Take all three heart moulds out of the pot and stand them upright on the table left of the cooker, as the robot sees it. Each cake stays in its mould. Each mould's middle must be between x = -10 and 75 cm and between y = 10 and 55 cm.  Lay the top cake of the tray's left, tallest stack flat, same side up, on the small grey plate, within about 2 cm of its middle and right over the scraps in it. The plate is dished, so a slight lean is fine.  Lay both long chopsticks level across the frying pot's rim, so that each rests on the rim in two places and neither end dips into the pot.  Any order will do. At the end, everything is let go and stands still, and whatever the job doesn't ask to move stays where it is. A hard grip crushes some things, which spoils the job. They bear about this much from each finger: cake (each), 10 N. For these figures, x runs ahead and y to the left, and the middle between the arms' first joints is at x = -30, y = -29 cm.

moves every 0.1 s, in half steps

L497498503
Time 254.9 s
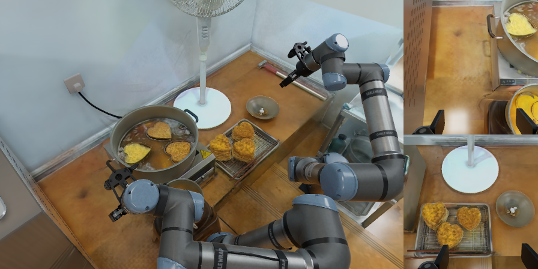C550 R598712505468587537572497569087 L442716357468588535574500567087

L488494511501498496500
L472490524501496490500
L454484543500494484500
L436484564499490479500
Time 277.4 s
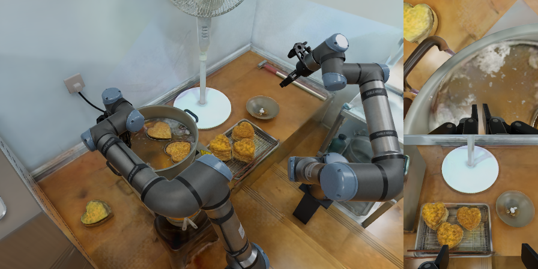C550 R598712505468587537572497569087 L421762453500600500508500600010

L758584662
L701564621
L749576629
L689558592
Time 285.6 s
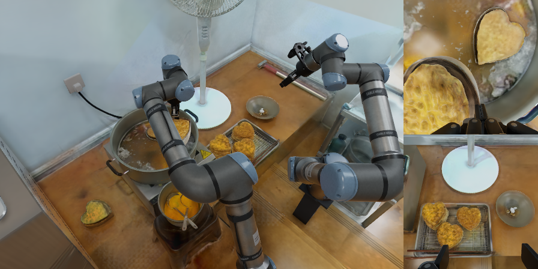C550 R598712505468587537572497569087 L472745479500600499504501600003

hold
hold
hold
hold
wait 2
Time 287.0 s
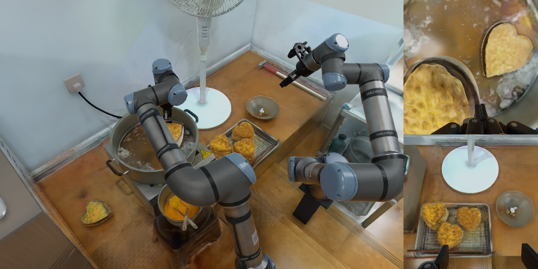C550 R598712505468587537572497569087 L464745474500600500505500600003

L311508340499510502497
L296514299500512500497
L355512346500508500497
L338520298500510500497
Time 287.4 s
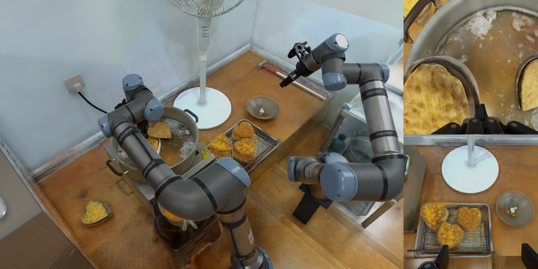C550 R598712505468587537572497569087 L439747452500600500510500600003

L333526254500512500497
L366524295500510500497
L372530263500512500497
L389536252500514500497
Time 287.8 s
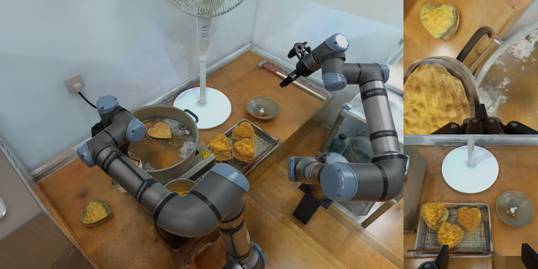C550 R598712505468587537572497569087 L419750424500600500515500599003

L418530302500510500497
L432534300500510500497
L450532323500510500497
L465528354500508500497
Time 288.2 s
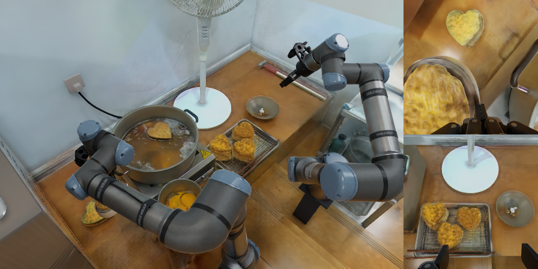C550 R598712505468587537572497569087 L410753402500600500519500598003

L476520397
L487512437
L494506466
L497504485
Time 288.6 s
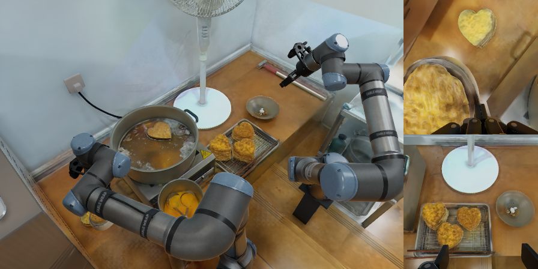C550 R598712505468587537572497569087 L408755389500600500521500598003

L498502493
hold
hold
hold
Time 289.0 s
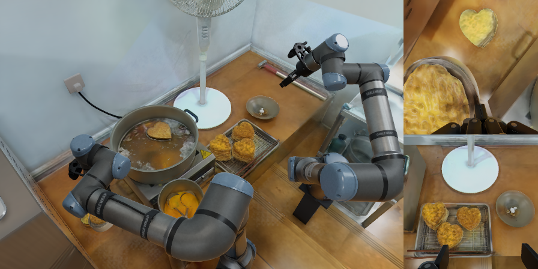C550 R598712505468587537572497569087 L407756389500600500521500598003

hold
L497512503
L488546508
L476598514
L467660517
L463714519
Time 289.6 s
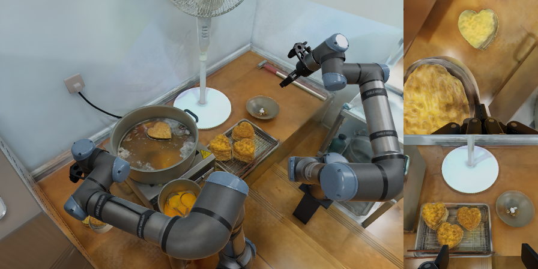C550 R598712505468587537572497569087 L405766390500600500521500598003

L472758515
L481710510
L496724505
L510730498
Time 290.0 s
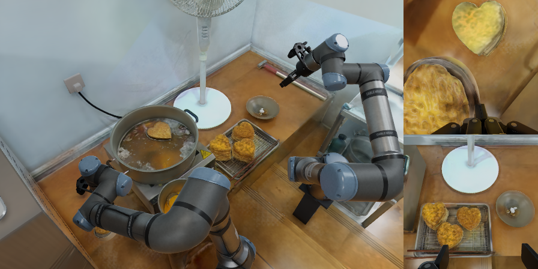C550 R598712505468587537572497569087 L402790391500600500521500598003

L523742491
L536734485
L541704482
L538656482
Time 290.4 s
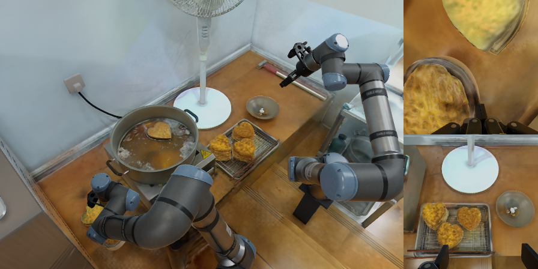C550 R598712505468587537572497569087 L404820390500600500521500598003

L529602487
L519560493
L511532496
L507516498
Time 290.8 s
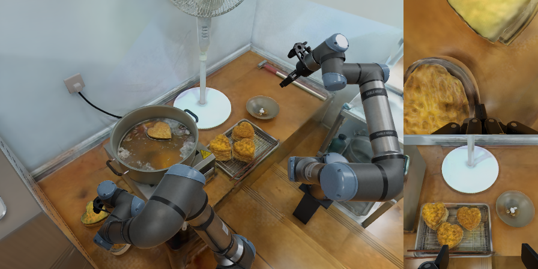C550 R598712505468587537572497569087 L407829389500600500521500598003

L506508499
L503504500
hold
hold
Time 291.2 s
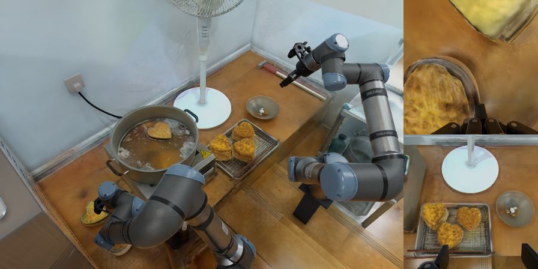C550 R598712505468587537572497569087 L408831389500600500521500598003

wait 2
L500504500
L500510500
L499514502
L499518502
L499522502
L500522500
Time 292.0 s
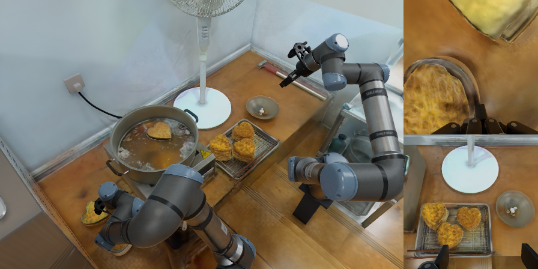C550 R598712505468587537572497569087 L408833389500600500521500598003

L500518500
L500512500
L500508500500500500514
L500504500500500500508
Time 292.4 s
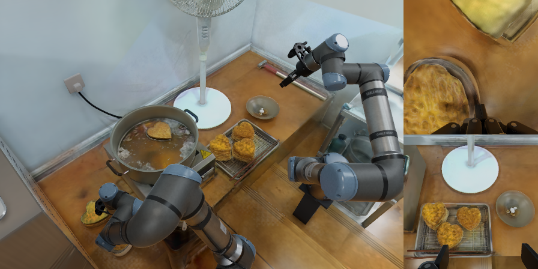C550 R598712505468587537572497569087 L408835389500600500521500598003

L500502500500500500508
L500502500500500500508
hold
hold
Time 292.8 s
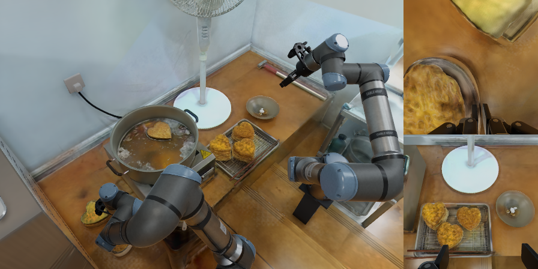C550 R598712505468587537572497569087 L408835389500600500521500598010

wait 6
L500474500
L500448500
L500410500
L497380500
L497356500502498501500
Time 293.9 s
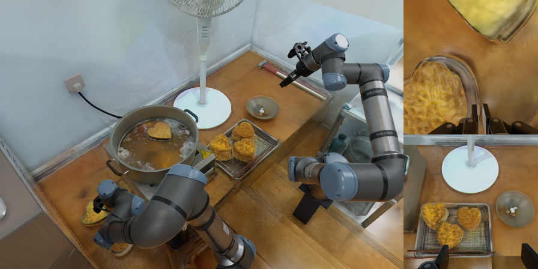C550 R598712505468587537572497569087 L408826389501600499521500598010

L498338499
L500328500502496501500
L500320500500494500500
L498318499500494500500
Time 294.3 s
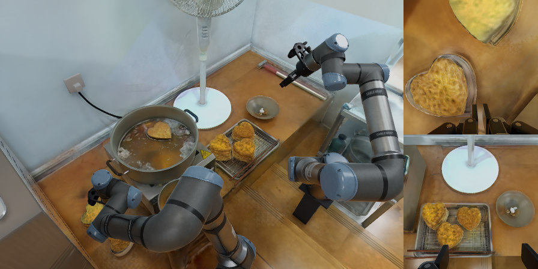C550 R598712505468587537572497569087 L408807389500600500520500598010

L498360499
L498358499500494500500
L500356500
L500342500499494502500
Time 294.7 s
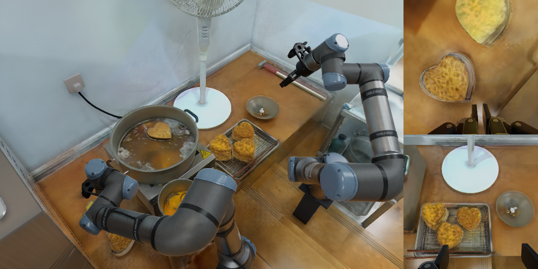C550 R598712505468587537572497569087 L408791389501600500518500598010

L500328500499494502500
L501322498499494502500
L501318498500494500500
L501360498
